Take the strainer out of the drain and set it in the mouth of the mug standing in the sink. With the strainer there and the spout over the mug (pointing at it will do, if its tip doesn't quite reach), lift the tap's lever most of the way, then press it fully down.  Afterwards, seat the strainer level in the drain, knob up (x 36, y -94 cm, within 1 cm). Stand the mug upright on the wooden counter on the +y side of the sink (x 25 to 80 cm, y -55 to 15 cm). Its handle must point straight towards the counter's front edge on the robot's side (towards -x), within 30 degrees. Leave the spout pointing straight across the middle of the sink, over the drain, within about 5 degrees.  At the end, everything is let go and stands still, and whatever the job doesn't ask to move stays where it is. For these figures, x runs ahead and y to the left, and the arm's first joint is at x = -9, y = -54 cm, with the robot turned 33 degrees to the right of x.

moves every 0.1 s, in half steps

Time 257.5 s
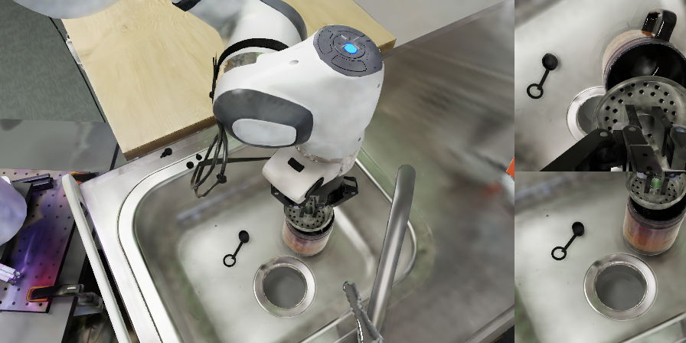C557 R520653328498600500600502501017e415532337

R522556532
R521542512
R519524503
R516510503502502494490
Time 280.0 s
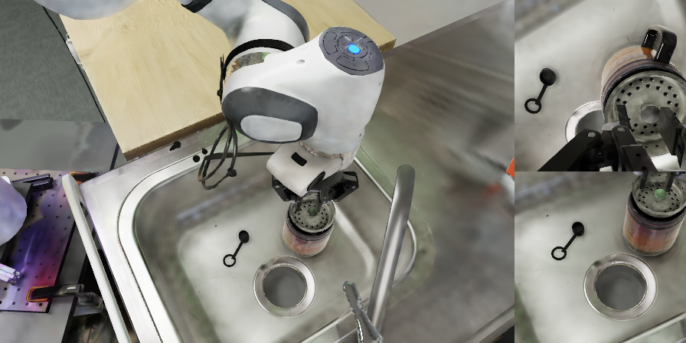C557 R521656332497600500600503500031e418534339

R518512494
R518512494
R514516496
R510520498
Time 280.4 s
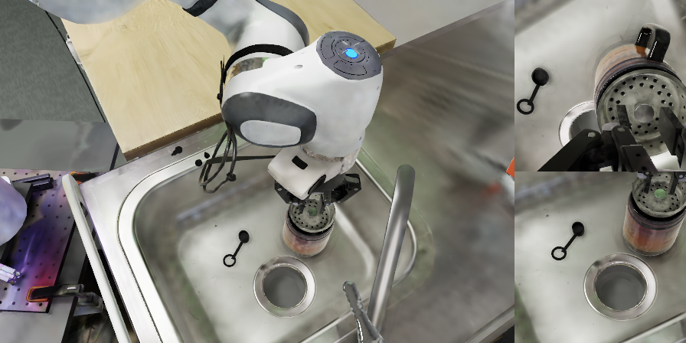C557 R523657331500600500600500500031e418534339

R506522500
R504524501
R504522501
R503522500
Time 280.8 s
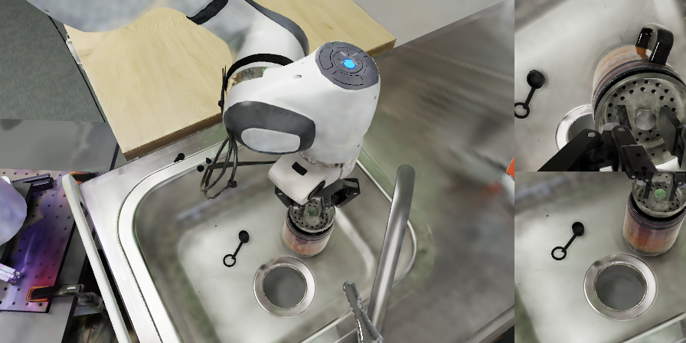C557 R523661331500600500600500500031e420535339

R503514500
R503508500
hold
hold
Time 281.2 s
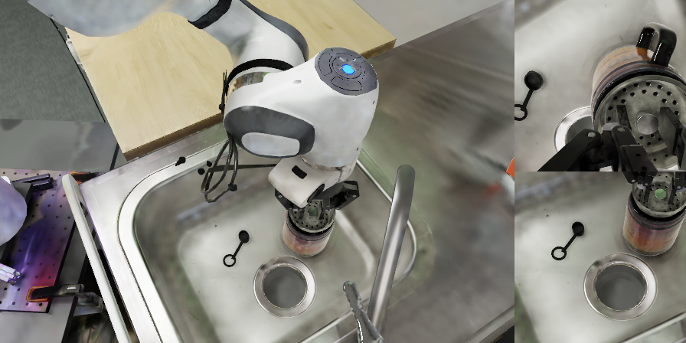C557 R523662331500600500600500500031e420536339

hold
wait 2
R500500500500500500468
R500500500500500500468
R503500500500500500472
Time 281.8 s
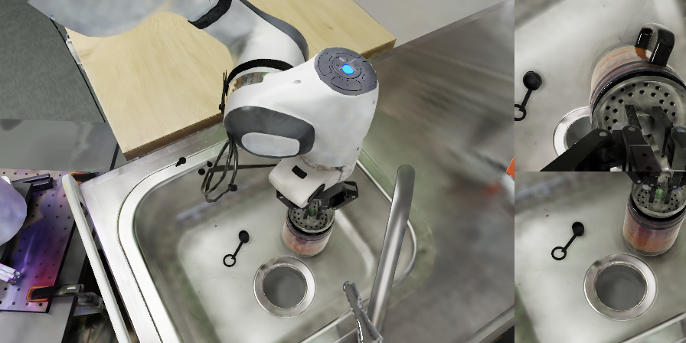C557 R523662331500600500600500501018e420536339

R500500500499500502482
R500500500499500502483
R501500498499500502483
R501484498
R501466498
R493434486
R485406474
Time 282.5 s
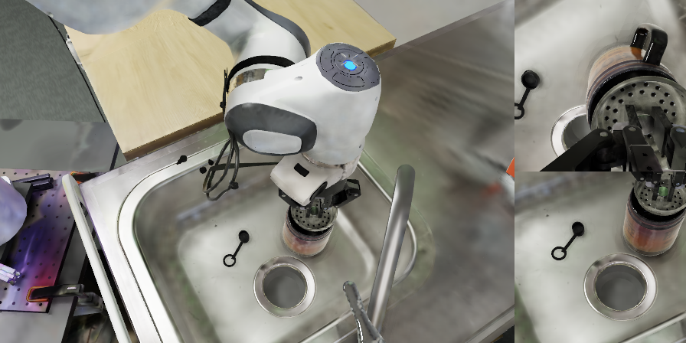C557 R524659331501600500600499500017e419535338

R455414420
R430434369
R417470356
R413498368
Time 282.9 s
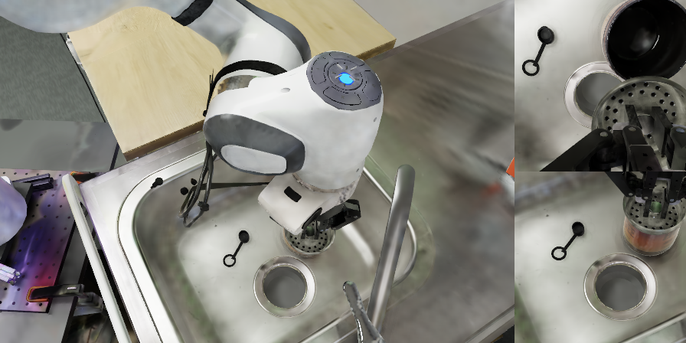C557 R519651314501600500600499500017e414531334

R432550416
R454592456
R473628488
R489648504
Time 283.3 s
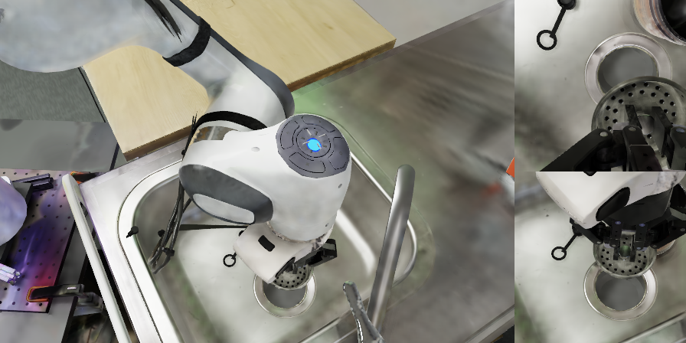C557 R511664306499600500600501500017e416533331

R499644504
R505634504
R507596501
R510564498
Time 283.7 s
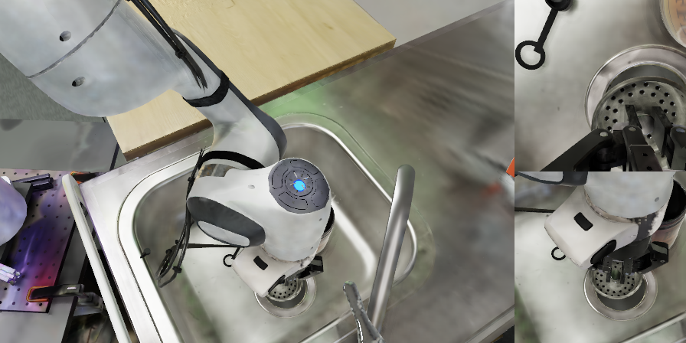C557 R510684307498600500600502500017e425541331

R515542497
R518532497
R517520499
R515512497
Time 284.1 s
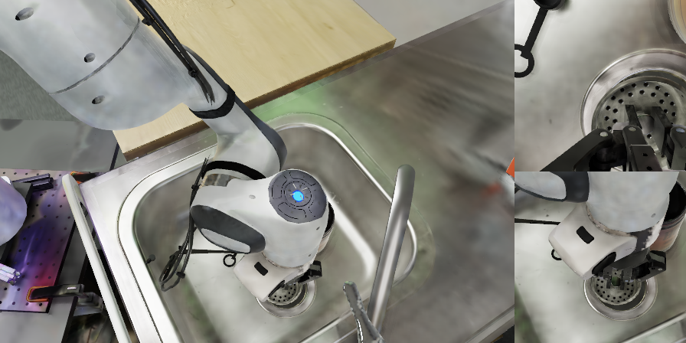C557 R510689307499600500600501500017e428544331

R513506498
R513502498
R511500496
R510500498
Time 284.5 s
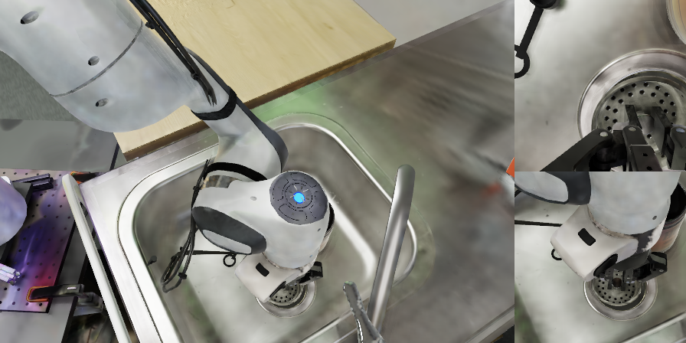C557 R511690307499600500600501500017e429545331

R510504498
R506508500
R503516500
R503520500
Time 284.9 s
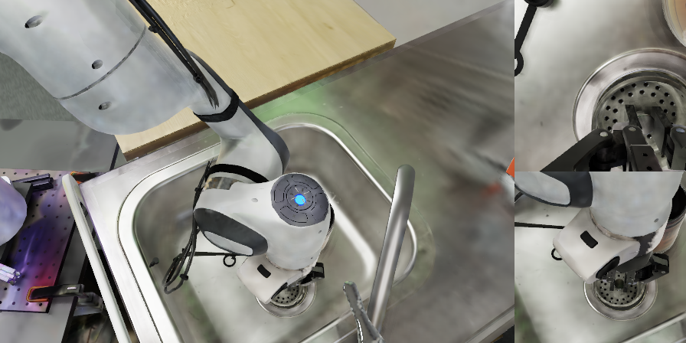C557 R511691307499600500600501500017e429546331

R503522500
R503522500
R503520500
R501516498
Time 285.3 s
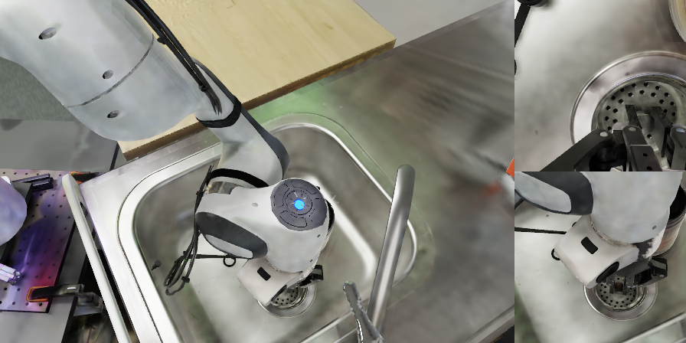C557 R511694307499600500600501500017e431548331

R501510498
R501506498
R500504500
R500504500
R500504500
R500504500
R500504500
R500504500
R500504500
R500504500
R500504500
R500504500
R499504502
R499504502
R499504502500500500514
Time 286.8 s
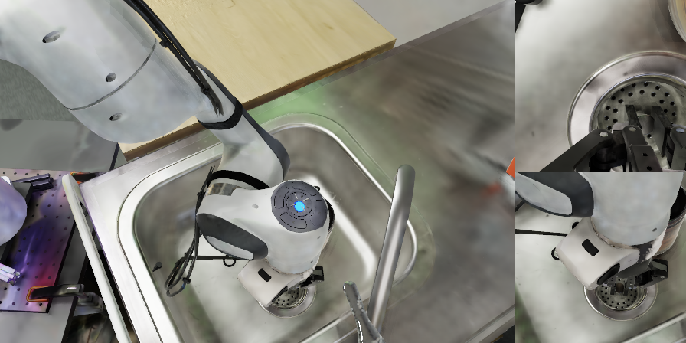C557 R512694306500600500600500501017e431548330

R499504502500500500511
R499504502500500500511
hold
hold
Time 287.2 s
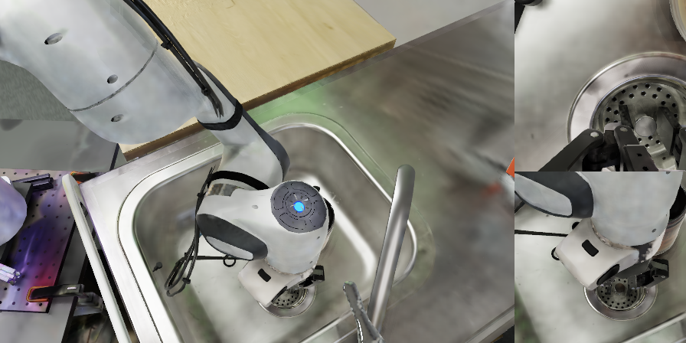C557 R512695307500600500600500501028e431548330

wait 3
R500482500
R500464500
R500402500500500503500
R496342499500500506500
R488302498501500511511
R480284499498500514511
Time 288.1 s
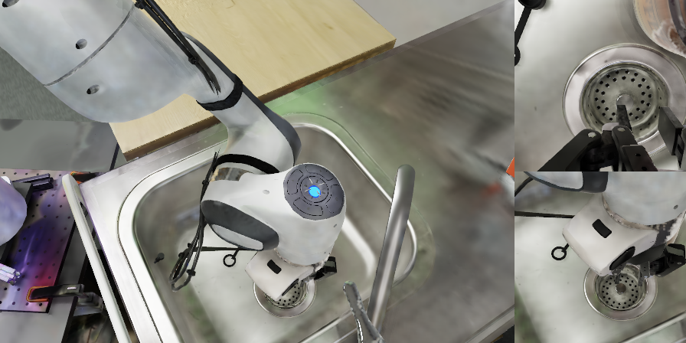C557 R515679307499600502600501501035e426542331

R472298518496500517509
R469320537494502519500
R471372580494502519500
R475416616493504520500
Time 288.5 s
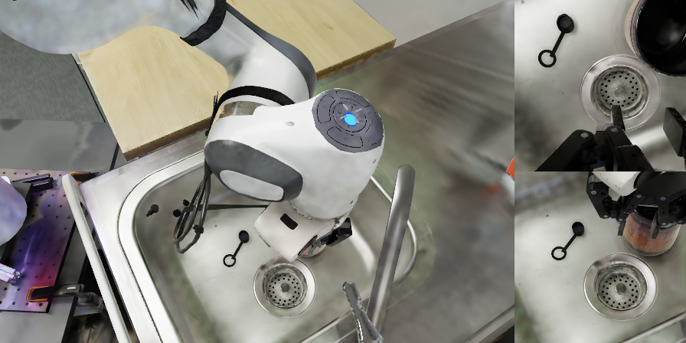C557 R515655315494600503600506503040e417533334

R476458608491504516500
R477482588491504513500
R479488553491504511500
R481486526491506511500
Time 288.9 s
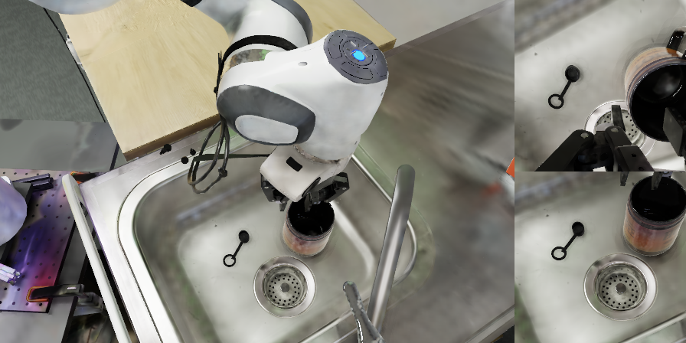C557 R515654331490599503599510504040e416532339

R482484503492506509500
R482484493491506508500
R485482490491506508500
R483482489491506508500
